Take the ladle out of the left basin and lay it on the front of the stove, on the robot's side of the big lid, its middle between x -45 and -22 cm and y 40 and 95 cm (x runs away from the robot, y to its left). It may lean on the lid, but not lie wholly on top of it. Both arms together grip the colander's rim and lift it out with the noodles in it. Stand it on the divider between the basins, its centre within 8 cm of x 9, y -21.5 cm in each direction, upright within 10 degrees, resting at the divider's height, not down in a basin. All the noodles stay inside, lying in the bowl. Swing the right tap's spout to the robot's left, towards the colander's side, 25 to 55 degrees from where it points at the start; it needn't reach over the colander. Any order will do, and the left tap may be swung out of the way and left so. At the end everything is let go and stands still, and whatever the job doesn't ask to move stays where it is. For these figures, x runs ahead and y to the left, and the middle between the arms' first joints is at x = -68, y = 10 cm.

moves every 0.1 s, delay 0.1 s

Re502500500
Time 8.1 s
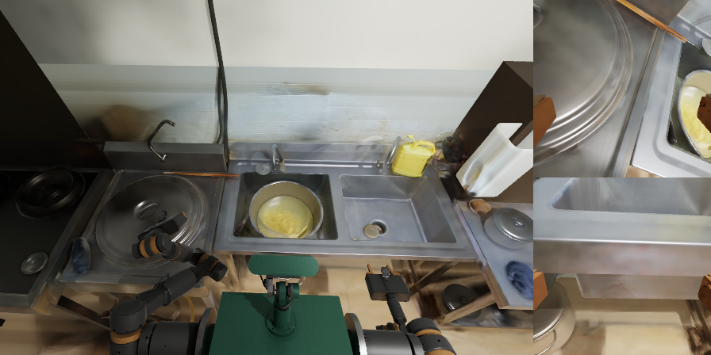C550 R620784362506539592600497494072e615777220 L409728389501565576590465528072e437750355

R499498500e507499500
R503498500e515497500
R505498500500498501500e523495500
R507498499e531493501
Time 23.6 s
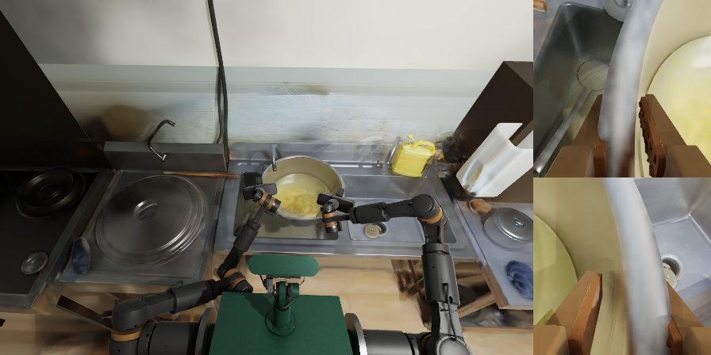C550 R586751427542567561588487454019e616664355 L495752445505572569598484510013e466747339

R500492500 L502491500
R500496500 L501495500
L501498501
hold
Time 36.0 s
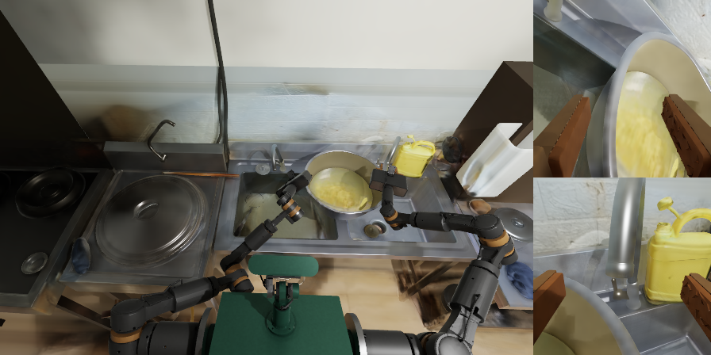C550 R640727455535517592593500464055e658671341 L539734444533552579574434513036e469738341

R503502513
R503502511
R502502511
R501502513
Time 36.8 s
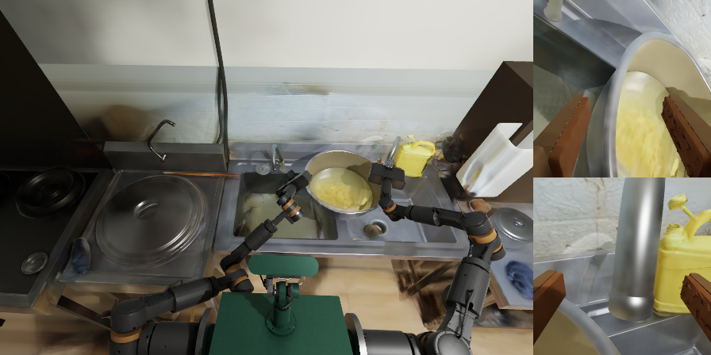C550 R642729465535517592594500465055e655675345 L539734444533552579574434513036e469738341

R493501511
R493501511
R491501509
R488500507
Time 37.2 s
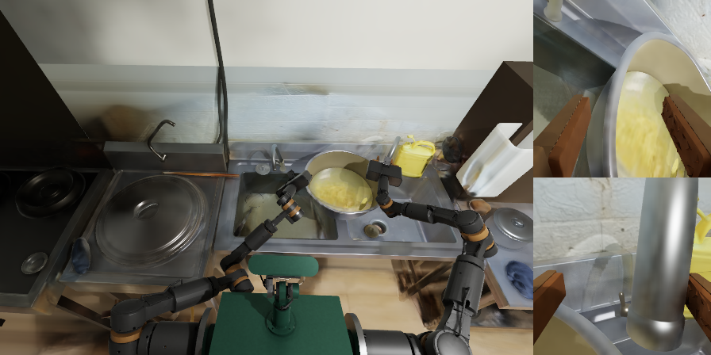C550 R640730470535517592593500464055e651677348 L539734444533552579574434513036e469738341

R489500507
R489500508
R489500508
R489500508
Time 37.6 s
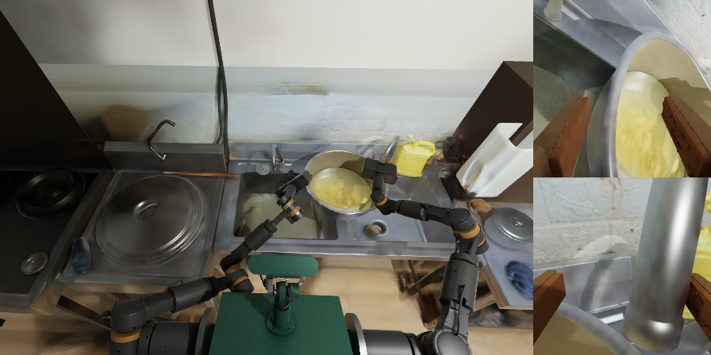C550 R636730473535517592593500464055e647678351 L539734444533552579574434513036e469738341

R490500509
R489500510
R490500509
R490500510
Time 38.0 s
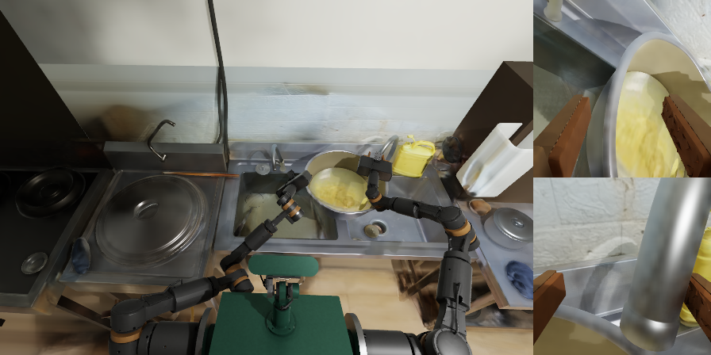C550 R632730477535517592593500464055e643680354 L539734444533552579574434513036e469738341

R491500511
R491500510
R492500510
R492500511
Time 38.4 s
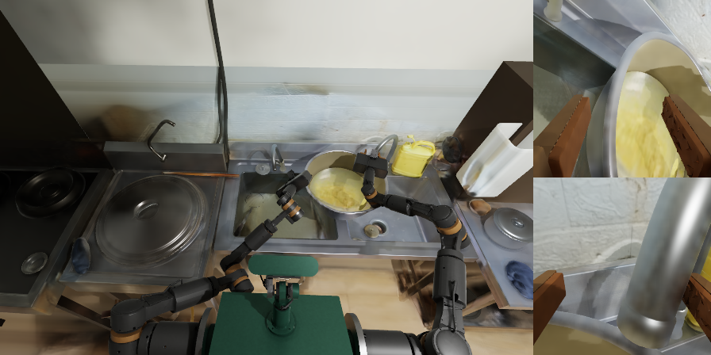C550 R628730482535517592593500464055e638682356 L539734444533552579574434513036e469738341

R492500511
R492500511
R492500512
R494500511
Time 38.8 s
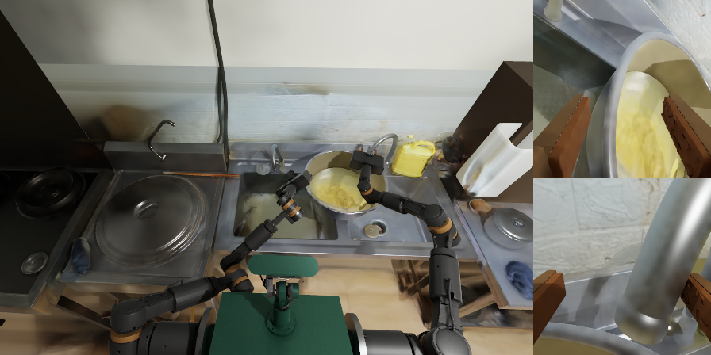C550 R626730486535517592593500464055e634684358 L539734444533552579574434513036e469738341

R497498500
R499495491
R501494488
R501496492
